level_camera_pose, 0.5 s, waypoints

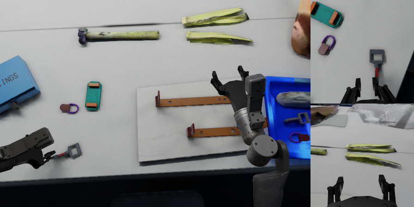R 216 730 312, -18 26 95, 98 -3 20, 72. L -315 788 92, 37 89 28, 47 8 -88, 25. Camera 850, 0 96 28, 100 0 0
R554683328482526595598497520072 L421697273537589528547508412025

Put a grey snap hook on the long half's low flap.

L419702268537591519539503408024
